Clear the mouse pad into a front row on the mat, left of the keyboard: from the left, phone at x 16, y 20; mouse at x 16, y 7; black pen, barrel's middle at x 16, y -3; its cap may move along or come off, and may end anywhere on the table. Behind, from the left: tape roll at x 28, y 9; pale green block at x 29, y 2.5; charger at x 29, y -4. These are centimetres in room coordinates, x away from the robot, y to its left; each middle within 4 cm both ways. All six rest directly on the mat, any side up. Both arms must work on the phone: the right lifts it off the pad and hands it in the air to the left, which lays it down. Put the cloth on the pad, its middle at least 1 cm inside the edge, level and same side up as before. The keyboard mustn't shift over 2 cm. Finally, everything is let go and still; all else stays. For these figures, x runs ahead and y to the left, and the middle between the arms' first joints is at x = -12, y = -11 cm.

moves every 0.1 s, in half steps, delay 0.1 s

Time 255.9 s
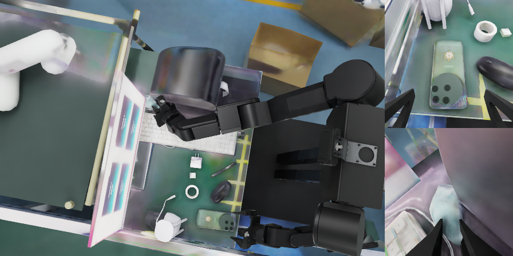C581 R462809320440557556577522559020e557763311 L543793197425565509512500599092e657766187

R480462499503498508490
R478464496503498508490
R480466497501498508490
R484474495500498506490
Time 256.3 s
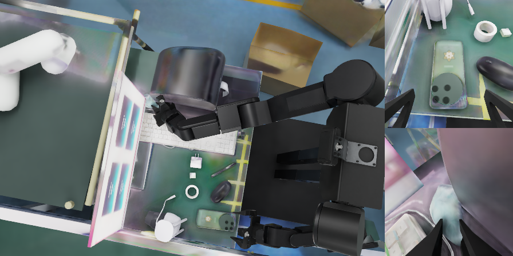C581 R461806321439555557577522560020e557762311 L543793197425565509512500599092e657766187

R492488493
R500502496
R502506496
R502506496
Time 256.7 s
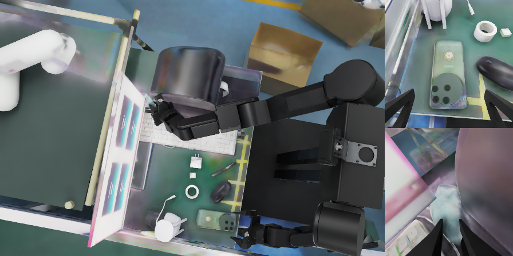C581 R459803321438553557576524560020e557762312 L543793197425565509512500599092e657766187

R502506498
R502506496
R502506496
R502504498
R500502498
R500502498
R521492482500492500490
R545482461498486498490
R536480471502488504490
R534476474502486506490
R540464473500480504490e536522551
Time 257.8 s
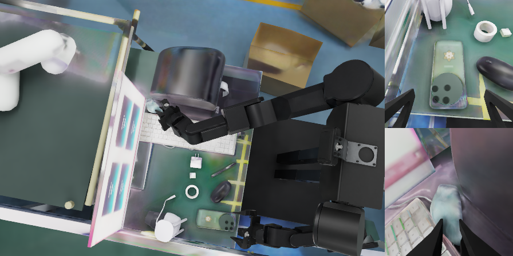C581 R466804314436557551572522566019e564768314 L543793197425565509512500599092e657766187

R551456464500476506490e541524563
R536476477502482504490
R538482475502478504490
R550484470500470502490
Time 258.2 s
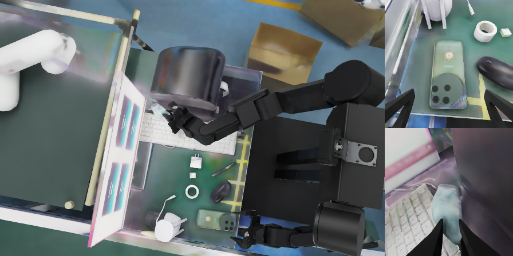C581 R474800309430557542563523574019e570771323 L543793197425565509512500599092e657766187

R549482482502476504490
R557494482500476502490
R560486470498470502490
R558482478500474504490
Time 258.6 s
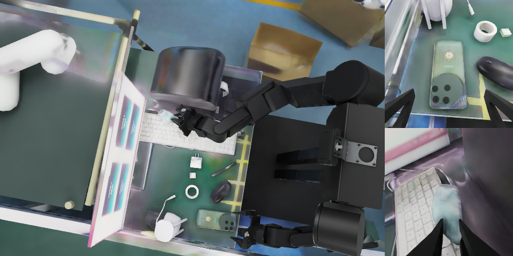C581 R484799304423558528548523585019e577774332 L543793197425565509512500599092e657766187

R563490483500478502490
R568488477498476502490
R576486478498474504490
R553492490500484502490
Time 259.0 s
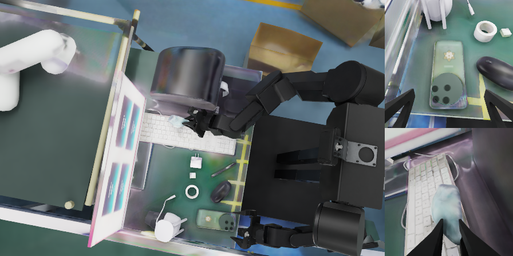C581 R496798300420558515534523591019e585775341 L543793197425565509512500599092e657766187

R553492490500488502490
R561488486500486504490
R579490490500482502490
R563502495500488500490
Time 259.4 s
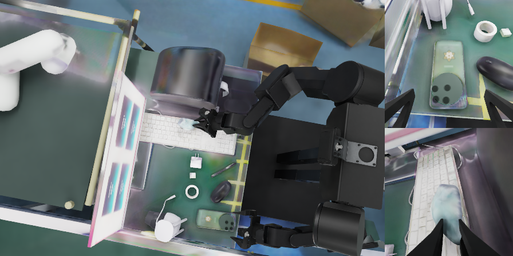C581 R507798298418558507524523594019e593775347 L543793197425565509512500599092e657766187

R555492492500490502490
R563488491498488502490
R579492492498486502490
R562500497500492500490
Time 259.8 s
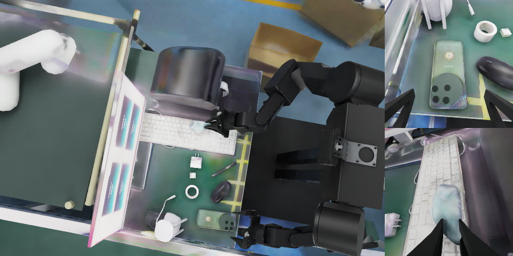C581 R519798297419558500517523596019e601775352 L543793197425565509512500599092e657766187

R557494494500490502490
R561486492498488504490
R580492500500488502490
R562500497500492498490
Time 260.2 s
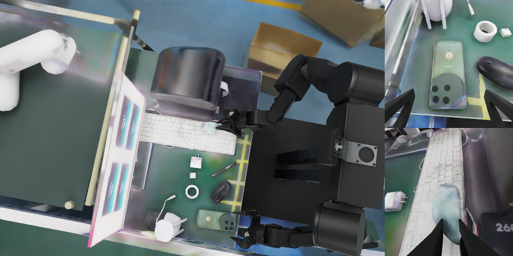C581 R531799296419558495510523597018e610774357 L543793197425565509512500599092e657766187

R554494506498494500490
R553486520498494506490
R578498532
R558504524500498496490
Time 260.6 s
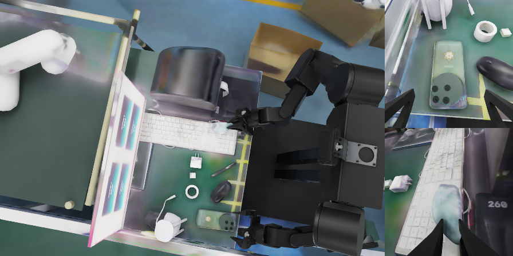C581 R543799298419557490505523597018e620771362 L543793197425565509512500599092e657766187

R536494533498502500490
R524486552498506504490
R541496573502510500490
R533498549
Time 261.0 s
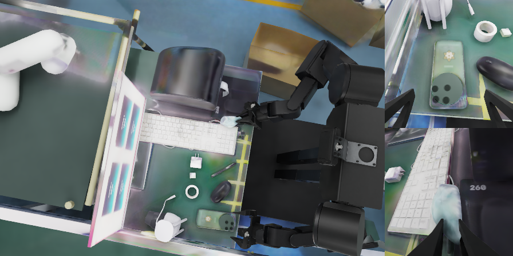C581 R552800305419558491507524597018e630766368 L543793197425565509512500599092e657766187

R519496544500506502490
R513498547498508504490
R520504562502508500490
R521508548502506500490
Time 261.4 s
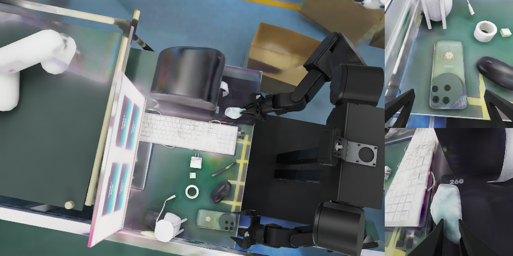C581 R556802314419558494511525596018e638760373 L543793197425565509512500599092e657766187

R508502533504506502490
R505512518
R501520514
R505528516
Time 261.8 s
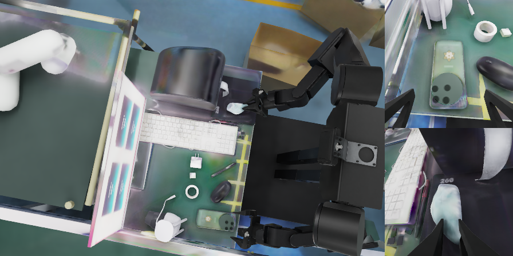C581 R558802318418557496512525596018e641756376 L543793197425565509512500599092e657766187

R507528517
R505524514
R503522514
R503524514
